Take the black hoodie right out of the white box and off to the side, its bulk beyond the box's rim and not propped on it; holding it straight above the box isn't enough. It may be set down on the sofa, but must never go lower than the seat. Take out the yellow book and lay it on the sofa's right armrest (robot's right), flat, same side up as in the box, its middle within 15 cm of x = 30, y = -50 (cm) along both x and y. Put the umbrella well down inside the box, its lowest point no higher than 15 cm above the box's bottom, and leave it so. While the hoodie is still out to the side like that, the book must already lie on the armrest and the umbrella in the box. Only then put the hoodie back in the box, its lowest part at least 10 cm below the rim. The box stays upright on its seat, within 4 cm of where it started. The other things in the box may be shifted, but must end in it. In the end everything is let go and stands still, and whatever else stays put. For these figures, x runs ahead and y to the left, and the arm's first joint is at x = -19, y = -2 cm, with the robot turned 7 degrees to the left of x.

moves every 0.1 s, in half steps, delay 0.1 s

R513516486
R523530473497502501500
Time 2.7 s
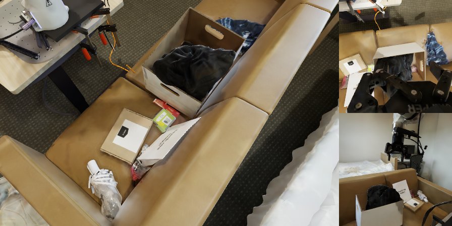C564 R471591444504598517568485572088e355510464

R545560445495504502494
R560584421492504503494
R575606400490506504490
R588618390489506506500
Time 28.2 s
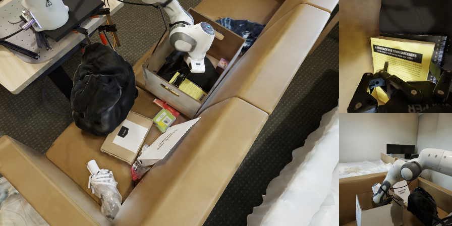C564 R509740410472595489548524584087e442597439

R512522497
R512522498
R512520498
R512520498
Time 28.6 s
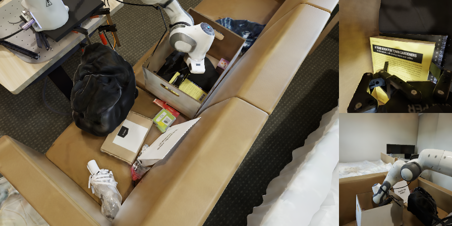C564 R510741410472595489549524584087e442598439

R510514498
R508508497
R505504498
hold
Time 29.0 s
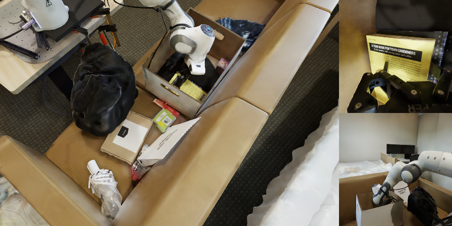C564 R511743410474596489550524583087e442600438

hold
R495502502
R495502502
R489504495
R483506488
R477508482
R473510477
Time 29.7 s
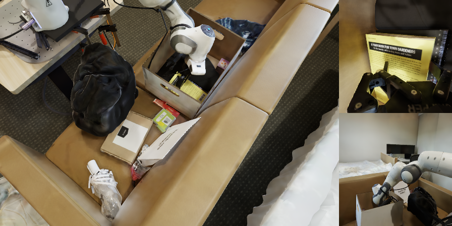C564 R512743409474596489551523583087e442601438

R472508479
R473508482
R473508482
R473506482
R470502483498496504500
R468496482496496505500
R468490482493496506500
R468484482492494509500
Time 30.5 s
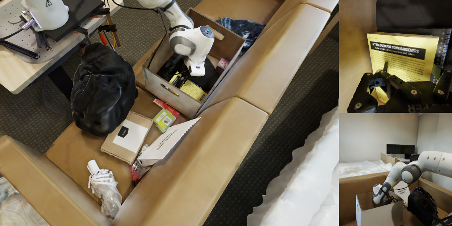C564 R511743408475596489551523583087e442601438

R472476484489494511500
R471468486486494512500
R474462489486494513489
R477454492485496515489
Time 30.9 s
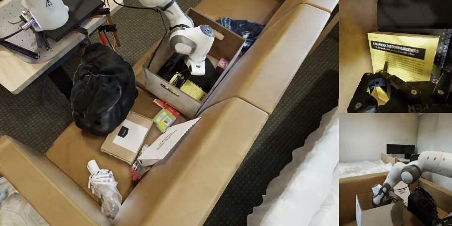C564 R512743408474596486550526583085e442601440

R477448492485496515483
R476446485484496517493
R480444485487494516486
R482442481487496516492
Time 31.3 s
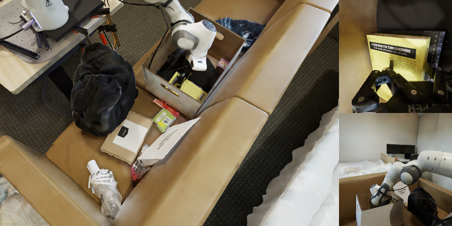C564 R512740411471594482548530582067e443600443

R486444483488496512487
R484448482489498511493
R483454480491498511460
R479460478492498509460
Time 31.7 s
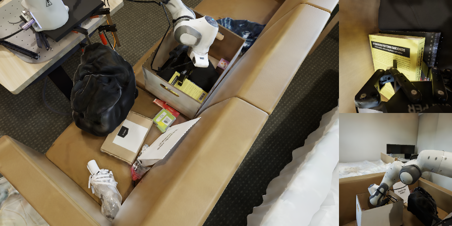C564 R513737412470593480547533582054e443599444

R477464477493498510460
R477468477493498510460
R477468477493498510460
R477468477493498510460
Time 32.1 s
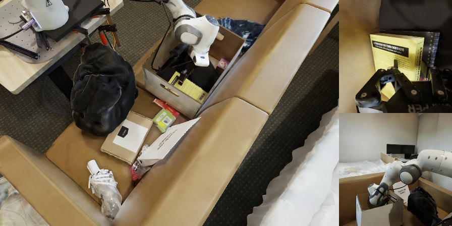C564 R513736412470593479547533582051e443598445

R476472479494500508460
R474478478494500508460
R476484481495500507460
R475488483495500507460
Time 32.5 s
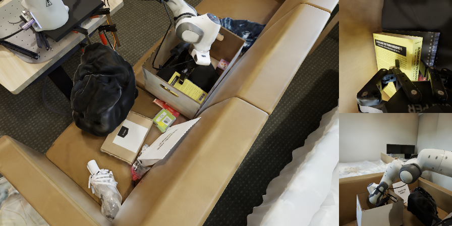C564 R513734411469593478546535582046e443597445

R476490485498500506460
R477492488498500506490
R479492489498500506490
R478492491
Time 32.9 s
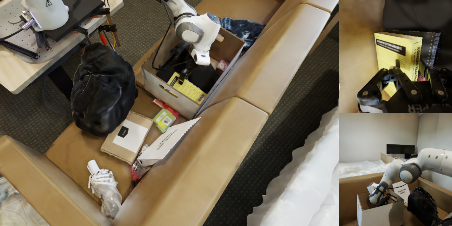C564 R513734410469592478546535582044e443596445

R478492491
R478492491
R478494491
R480494491
R480494491
R480494491
R480494491
R480494491
R480494491
R478488500
R475482507
R473476512
R470472515
R469468517
R470466520
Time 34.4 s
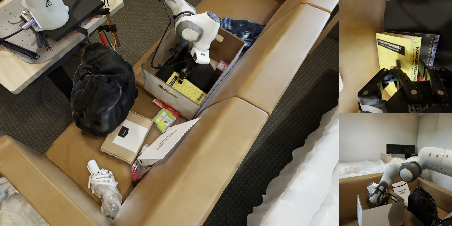C564 R511731411468592477545536581042e443593445

R472462514
R476460511
R479456504
R484454497
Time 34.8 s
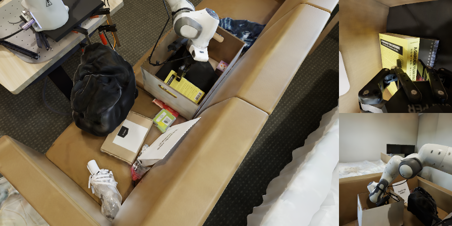C564 R509728411467591477545537581039e443588446

R485452489501500498461
R486450481503500497462
R485452474506500496463
R483454469509500493464
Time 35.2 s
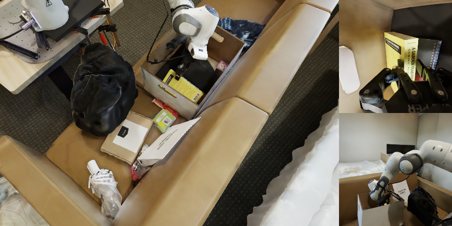C564 R507723409467592477547537580035e443582445

R480460465511500494490
R479468467514498493490
R479476472513498495490
R481484479513498495490
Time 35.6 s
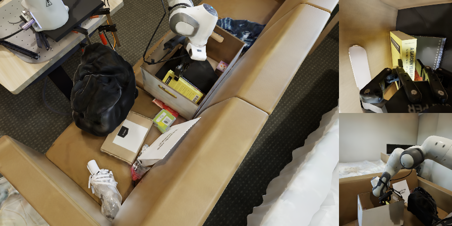C564 R506718404469593480549533580034e442577442

R480490481510498496490
R480492481510496496490
R478494480510496496490
R477496477512496497490
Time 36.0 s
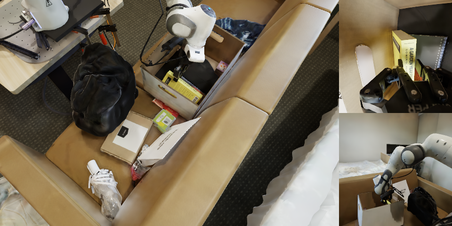C564 R505717402472594483551530581033e441574440

R478496480510496498490
R480498485509496499490
R481500488506496501490
R482502490506496502490
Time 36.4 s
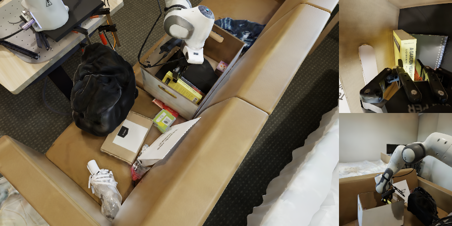C564 R505716401473595485551527581033e440572438

R482502490506496502490
R482502490506496502490
R482502490506496502490
R482502490506496502490
R482502490506496502490
R482506490506496502490
R479516489506496502490
R479520489506496502490
R477526488506496502490
R480530485506496502514
R482534481506496502500
R491540476506496502511
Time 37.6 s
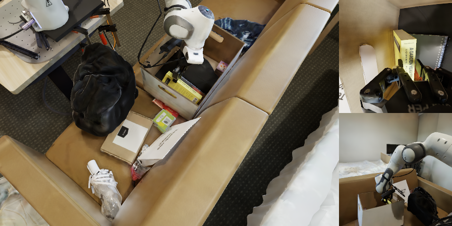C564 R504717401472595485551528581038e440573438

R508544477504496500505
R528540481505494498506
R540538487503494497509
R544536488504494495507
